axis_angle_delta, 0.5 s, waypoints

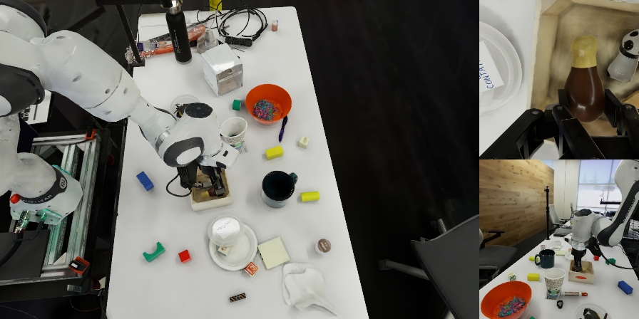R 517 -12 36, 6 -25 -97, -26 93 -26, 41. Camera 565 -399 999, 3 45 -89, 100 -8 -1

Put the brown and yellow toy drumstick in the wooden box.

position: -0.2 0.0 0.2; rotation: 0.52 -0.83 0.19 0.1; gripper: 5.6
